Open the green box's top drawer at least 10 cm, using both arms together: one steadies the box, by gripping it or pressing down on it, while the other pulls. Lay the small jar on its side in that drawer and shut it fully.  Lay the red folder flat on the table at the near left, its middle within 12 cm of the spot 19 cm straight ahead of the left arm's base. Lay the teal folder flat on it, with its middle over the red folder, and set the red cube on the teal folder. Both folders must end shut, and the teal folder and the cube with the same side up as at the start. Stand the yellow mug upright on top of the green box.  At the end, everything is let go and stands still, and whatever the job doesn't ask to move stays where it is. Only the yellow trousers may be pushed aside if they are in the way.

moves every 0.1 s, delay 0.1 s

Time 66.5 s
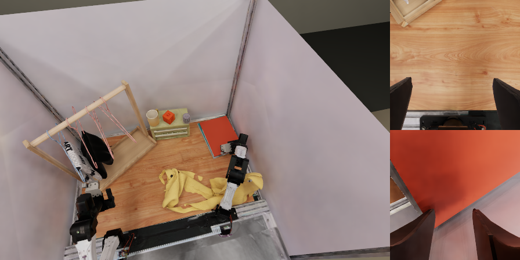C556 R576827433490582557483442580042 L381766320483565574597499523087

R521487478498506501500
R517492481499505500500
R511489492502503499500
R508483501506501498500
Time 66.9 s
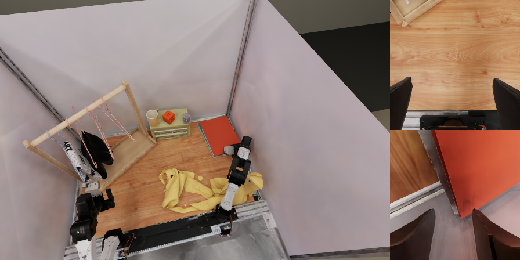C556 R581831425492586551490449585042 L381766320483565574597499523087

R506483506507500498500
R505485508507499497500
R505486510508499497500
R506486510508499497500
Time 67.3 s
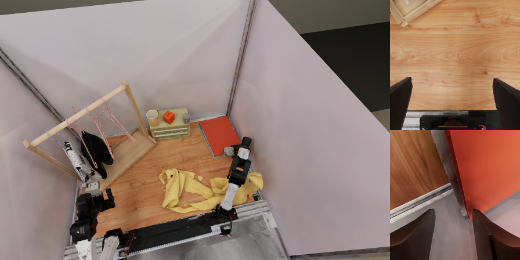C556 R581832424492586550491450586042 L381766320483565574597499523087

R505488511508499498500
R505489512508499498500
R505489512507499498500
R504489511507499498500
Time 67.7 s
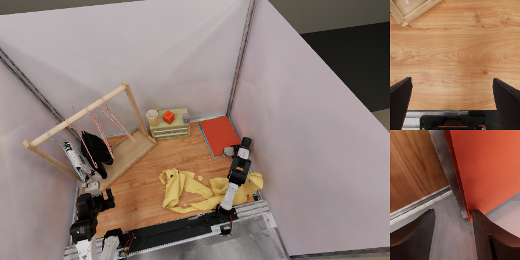C556 R582833425492586551491449585042 L381766320483565574597499523087

R503488509506499498500
R503488508506499498500
R503488507505499498500
R503488507505499498500
